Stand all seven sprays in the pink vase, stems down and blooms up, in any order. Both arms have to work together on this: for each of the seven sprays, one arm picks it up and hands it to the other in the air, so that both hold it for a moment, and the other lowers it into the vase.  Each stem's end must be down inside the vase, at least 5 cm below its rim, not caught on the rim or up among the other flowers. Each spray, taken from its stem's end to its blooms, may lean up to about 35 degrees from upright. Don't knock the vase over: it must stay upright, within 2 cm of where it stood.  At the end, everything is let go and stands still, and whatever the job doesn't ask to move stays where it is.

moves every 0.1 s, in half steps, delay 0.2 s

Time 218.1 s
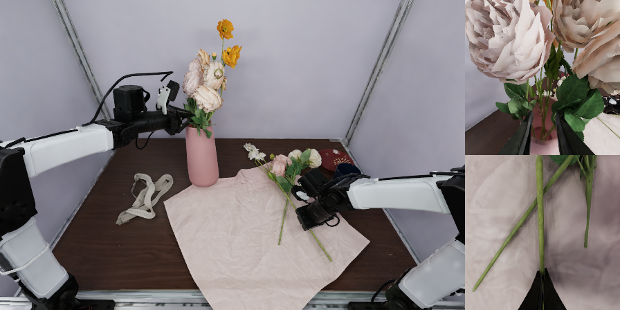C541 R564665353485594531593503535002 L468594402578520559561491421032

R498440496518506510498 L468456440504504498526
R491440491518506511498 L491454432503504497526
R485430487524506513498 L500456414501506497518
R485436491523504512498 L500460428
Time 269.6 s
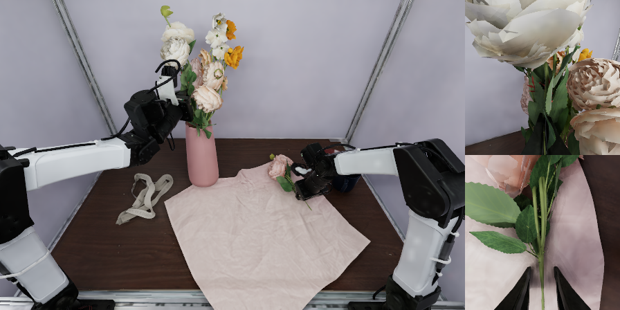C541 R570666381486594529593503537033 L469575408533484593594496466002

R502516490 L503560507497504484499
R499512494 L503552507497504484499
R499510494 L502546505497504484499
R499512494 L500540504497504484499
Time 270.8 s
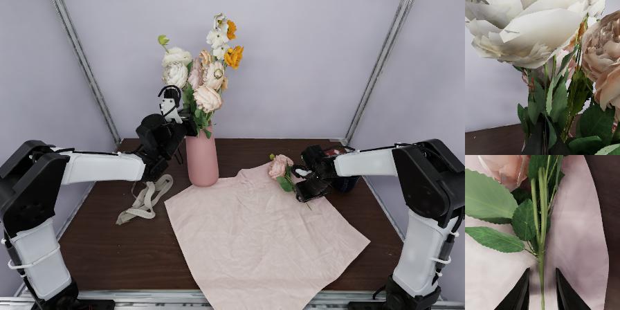C541 R570667380486595529593503537033 L469589411531480593592483465001

R498506496 L499518498
R500506496 L501520497
R500506496 L502520499
R500506496 L502520499
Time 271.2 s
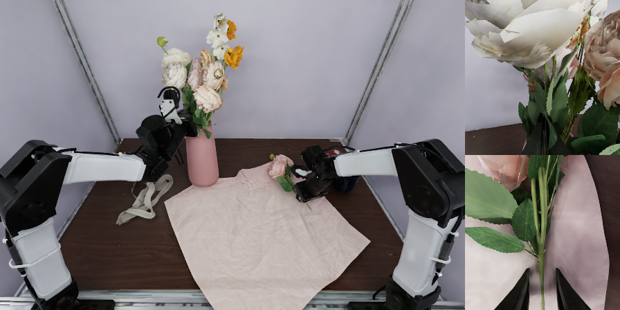C541 R570667380486595529593503537033 L469590411531480593592482465001

R500506496 L502520499
R500506496 L502520499
R498506496 L502520499
R499504498 L502518499
L502514499
L502508499
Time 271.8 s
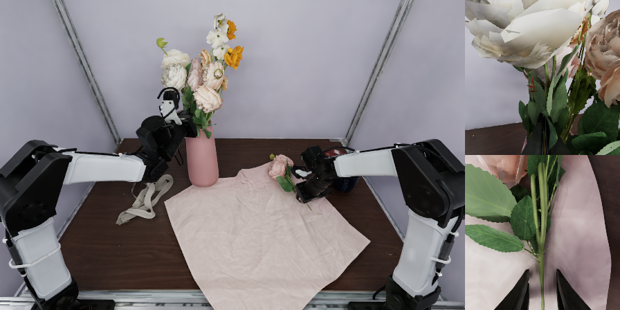C541 R570668379486595529593503537033 L469591411531481593592481465001

hold
hold
hold
R499504498500498500466 L502500499500500500540
R499508498500498500466 L502500499500500500540
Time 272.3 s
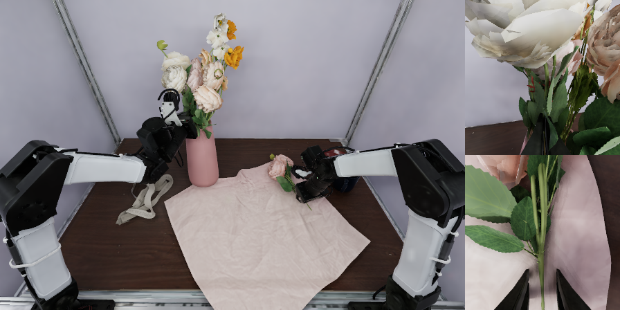C541 R570668380486595529593503537033 L469592411531481593592480465001

R501508497500498500481 L502496499500500500537
R501508497 L502496499500500500507
R501506497 L502494499
R501506497 L502492499
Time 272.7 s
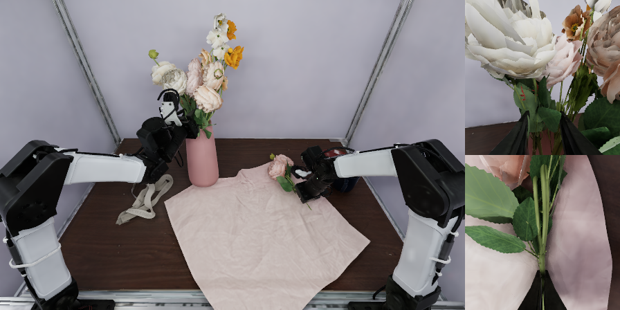C541 R570668380485594529593503537003 L469592411531481593592480465044

R503506497 L502490499
R503506497 L502486499
R502496495500500500498 L496486482
R502486495503500503498 L491484467
R501464493509500505498 L483482438
R500442491513500509498 L476470414
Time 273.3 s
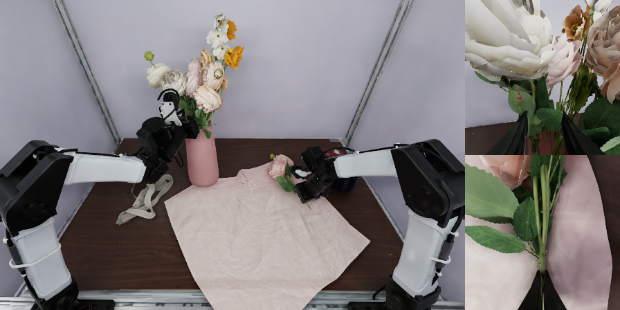C541 R570668380485594530593503537003 L469592411531482593592480465045

R499434492516500510498 L475458417
R487412491522498514498 L482452412
R477400488525498517498 L484460411504502500500
R469392481529498520498 L482474407
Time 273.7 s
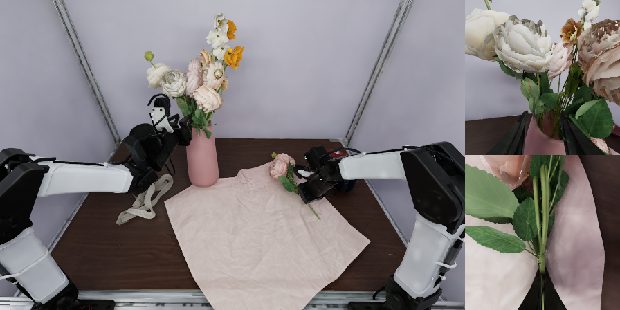C541 R571665378484593533593503537003 L464591401532482593592480465045

R471412489524498518498 L488480431
R462414484524498520498 L501474434501504506513
R459414481525498522498 L513474432498510510513
R454406472526500523498 L524480419496516515509
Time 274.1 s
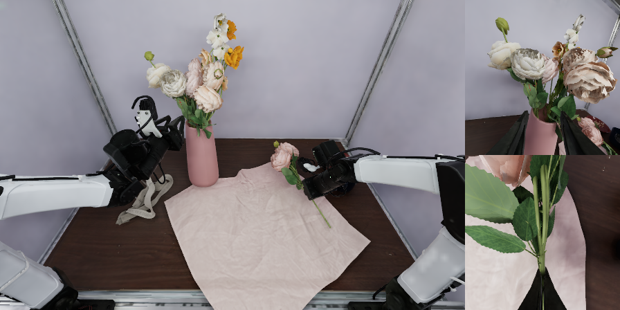C541 R570654376479589541592504538003 L462586389533479592590479463045

R459410481525500522498 L519482432497514512500
R457404487529500524498 L527478433500516513500
R460408485529500524498 L535486436497520517500
R457406478529500524498 L547488426497526521500
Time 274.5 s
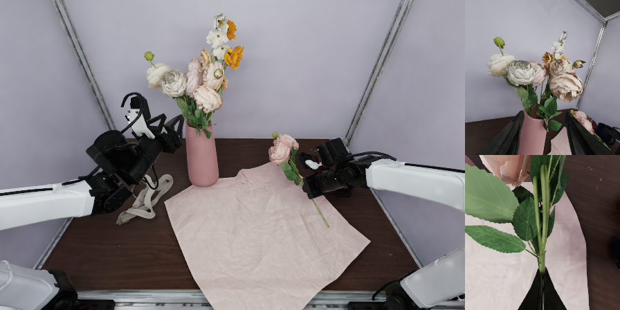C541 R566645372473583549591506540003 L463579379538476590588479457058

R462412484527500521498 L542488437498522519500
R456392485534500526498 L554468425500530520500
R455382483540500530498 L569456416501536522500
R448368478546500534498 L597436405504546523500
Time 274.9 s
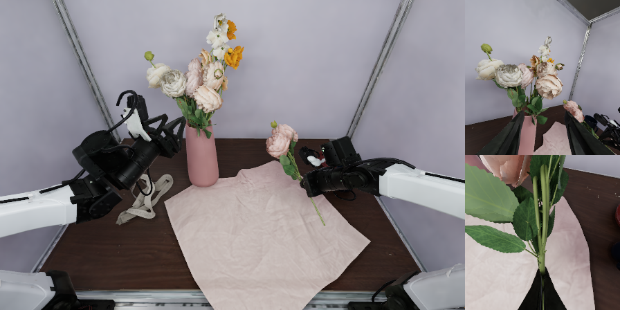C541 R560635369465574557589509544003 L467574368547477585584482448058

R444352479552498538498 L609414402507550521500
R443350486555500539498 L618414416509550520500
R443358491554500537498 L626426429507550525500
R445368494554500537498 L616454445505544526500
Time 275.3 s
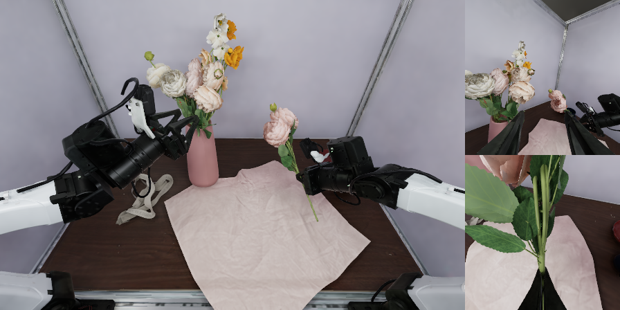C541 R552621365454558568586511549003 L479563355565477573572487432058

R446370496552498538498 L597472453503538525500
R463390501544502533498 L562490463503526521500
R461384502546500534498 L535494471502516514500
R458378499549498535498 L516498477502510510500
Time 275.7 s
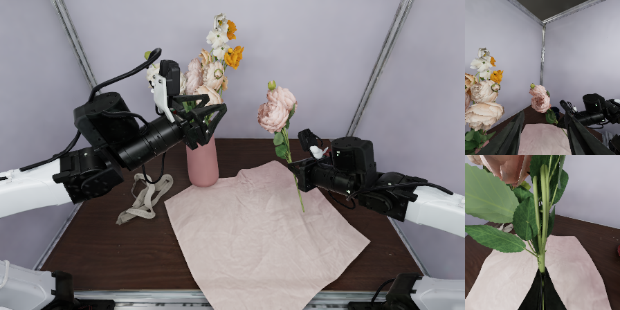C541 R543609364446538575583510555003 L495554349579480558558494419058

R465396496540498530498 L509496481503506507500
R457394498545496530498 L508492483502506505500
R453394499547496531498 L506490484504506505500
R445390501553494531498 L506490484504506505500
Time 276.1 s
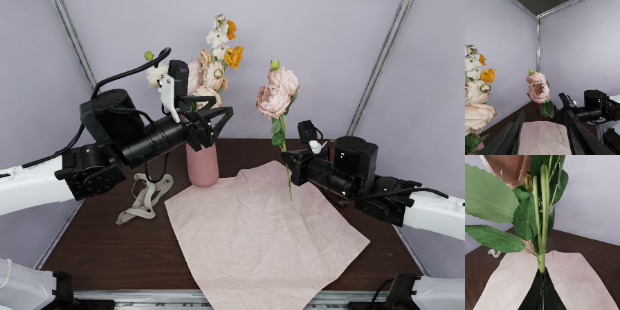C541 R537598365441519579581510558002 L497555348582483555555495417058

R446390498553492531498 L506488484504504505500
R461394496548494529498 L504488485504504505500
R468396493544494528498 L505488487504502505500
R475402489538494526498 L505488487504502505500
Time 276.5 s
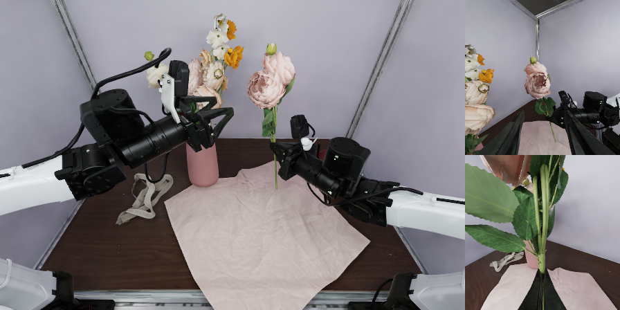C541 R528591367437500578578506563002 L497555347582483554554495416058

R476408487535494524498 L505488487
R478412486532494523498 L505488487
R482414484530494522498 L505488487
R484414485525494522498 L503490488
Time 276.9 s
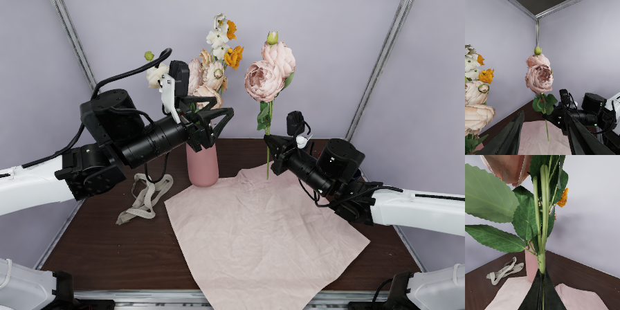C541 R524586368436487576577502564002 L497555347582484554555496416058

R486414484524494520498 L501494493
R485414482524494520498
R483416481524492520498
R485424481522492519498
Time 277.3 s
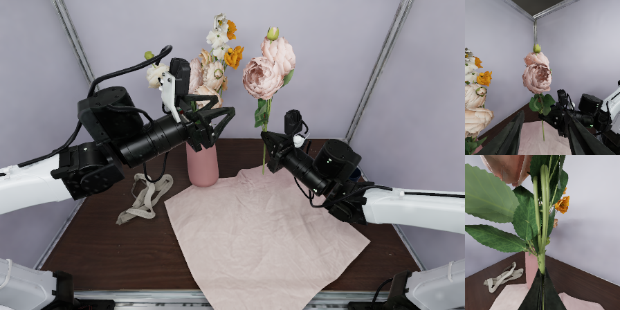C541 R522584369437482575576500565002 L498554346583484553554498416058

R487430482518492516498
R494432481516494515498 L497496499
R495434480516494515498 L497496499
R495436480513494514498 L497496499
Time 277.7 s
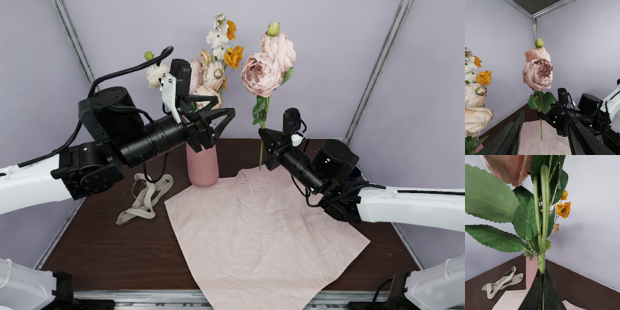C541 R520581369436476574576499565002 L498554346583485553554498416058

R494438481513494514498 L497496499
R494442481512494512498 L497496499
R494442483512494512498 L497496499
R494442483512494512498 L497496499
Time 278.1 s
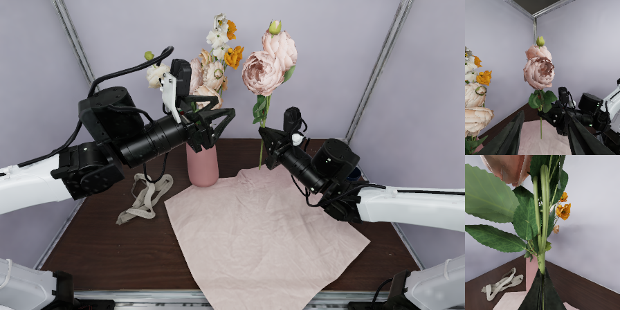C541 R520580369437475573576499565002 L498554346583485553554498416058

R494442483512494512498 L497496499
R494442483510494513498 L497496499
R494442483510494513498 L497496499
R495448485510494513498 L497496499
R498460486509496509498 L497496499
R499464487509496509498 L499496498
R499466487506496508498 L499496498
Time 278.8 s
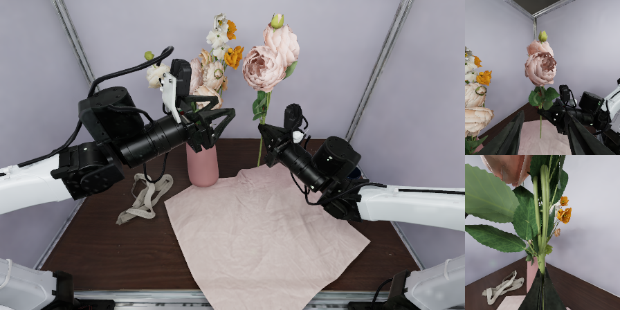C541 R519578369436473572575499566002 L498554346583485553554498416058

R499466487506496508498
R497468488506496508498
R497468488506496508498
R497468488506496508498
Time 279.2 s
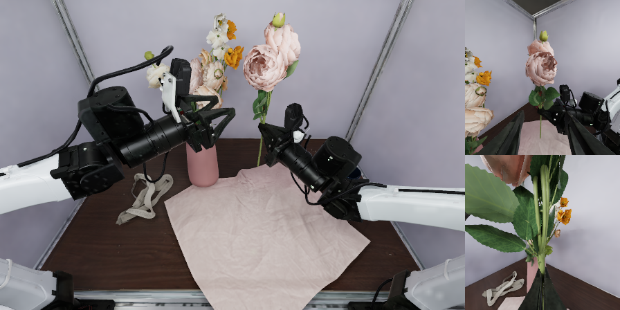C541 R519577369436472572575499566002 L498554345583484553553498416058

R497468488506496508498
R497468488506496508498
R498470490505496506498
R501478493504498505498
R503488497
R503494497
R501496497
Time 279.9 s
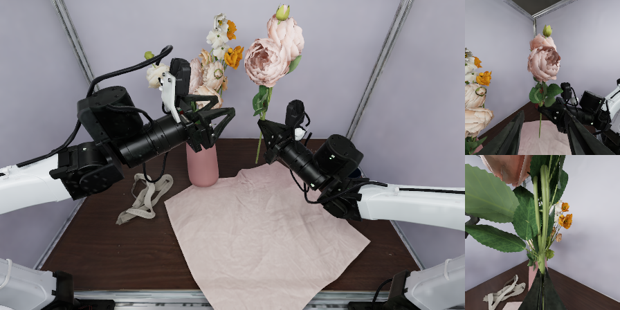C541 R519574368436469570574499567002 L498554345583484553553498415058

R501496497
R503496497 L513502509
R504496498 L526504519
R504496498 L549510535501500502500
R504496498 L572522551502500504500
R504496498 L562526544
R504496498 L563524546
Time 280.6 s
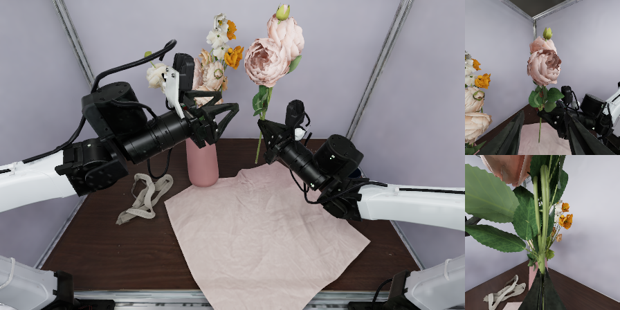C541 R519574367436468570574499567002 L501553347583483553553498416058

R504496498 L559512543505502502500
R504496498 L544494535505502498500
R504496498 L547498536
R504496498 L541506536
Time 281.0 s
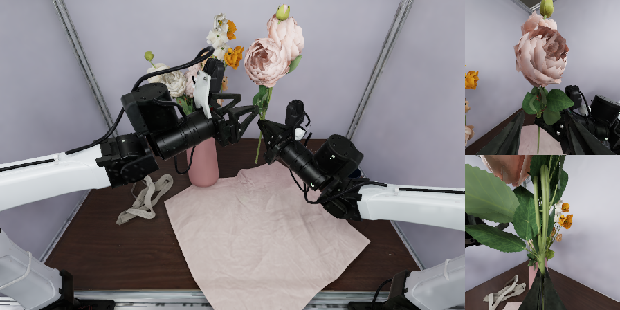C541 R519574367436468570574499567002 L511556353584486553553499415058

R502496499 L538502535
R502496499 L536506536
L531512534
R502498499 L528510533
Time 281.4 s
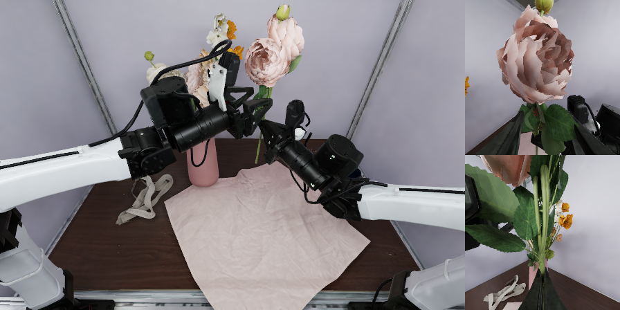C541 R519574367436468570574499567002 L517554356584484552553500415058

L525514530
L520518528
R502498499 L520524528499498507500
L520526530499498507500
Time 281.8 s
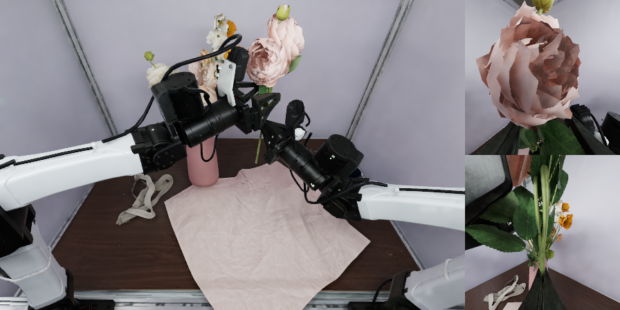C541 R519574367436468570574499567002 L521552358584482552553500415058

L520526530499498507500
L518528529497500508500
L514528526497500508500
L508528523497500508500
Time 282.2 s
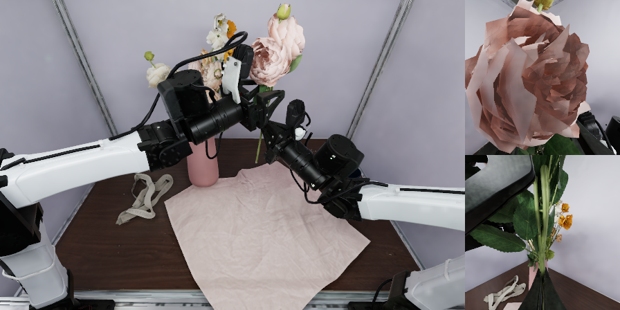C541 R519573367436468570574499567002 L524551359584481552553500415058

L505528522499498507460
L505528522499498507460
L505528522497498508460
L509530516496502506481
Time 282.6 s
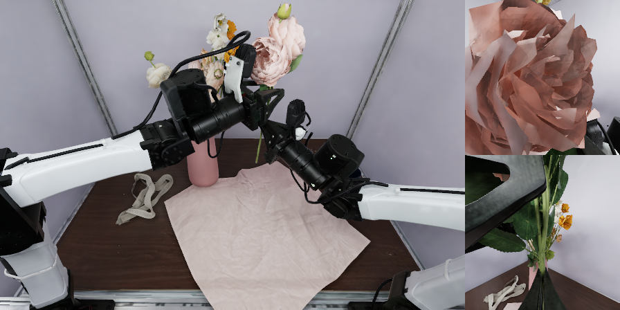C541 R519573367436468570574499567002 L524551360583482552553501415032

R501504502 L512532512496502506488
R500504504 L512532512496502506495
R499506503 L514532511496502506500
R499504503 L514532511496502506500
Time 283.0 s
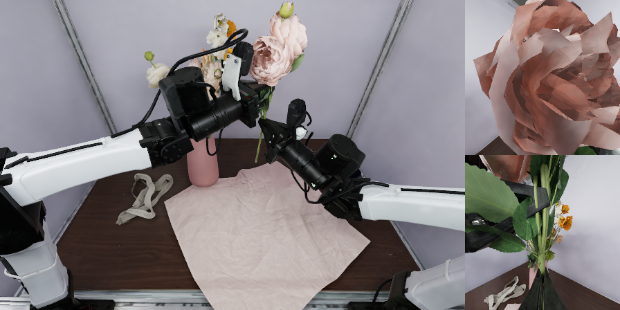C541 R519572367436467570574499567002 L523551362583481553554501416004

R500506504 L512532512496502506500
R499506503 L514534511496502506497
R499504503 L514532511496502506497
R499504503 L512532512496502506497
R500504504 L512532512496502506497
R500504504 L512532512496502506497
R499504503 L514534511496502506497
R499504503 L512532512496502506497
R499504503 L513532509496502506497
R500504504 L515532509496504506497
R500504504 L515532509496504506497
R499504503 L515532509496504506497
R499506503 L514532507496504506497
R499506503 L514532507496504506497
R499504503 L514532507496502506497
R499504503 L514532507496502506497
R499504503 L514532507494502507498
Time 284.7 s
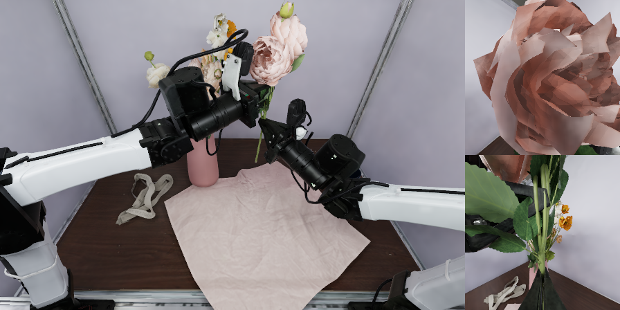C541 R519572367436467570574499567002 L523551362583481553554502416003

R499504503 L514532507494502507498
R499504503 L515532509494502507498
R499504503 L513532509496502506498
R499504503 L513532509496502506498
R499504503 L514532507496502506498
R499504503 L514532507494502507498
R499504503 L514532507494502507498
R499504503 L512530508496502506498
L512532508496502506498
R499504503500500500533 L512530508496502506498
R499504503500500500533 L514530507496502506498
R499504503500500500526 L514530507496502506498
R498504501 L507522506
R499504503 L502510504
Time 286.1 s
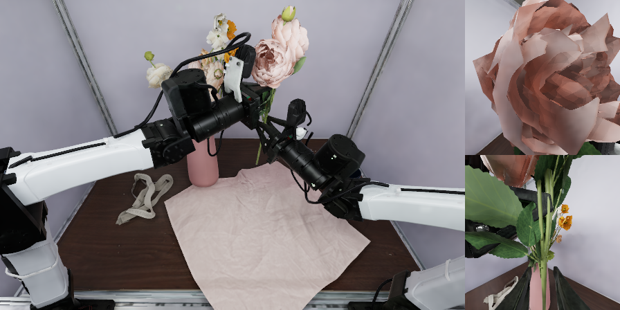C541 R519573367436468570574500567033 L524553362584483552553502415003

R499504503 L499508503
R499504503 L499506503
R499502503 L500506504
R513504494497500497500 L500508504
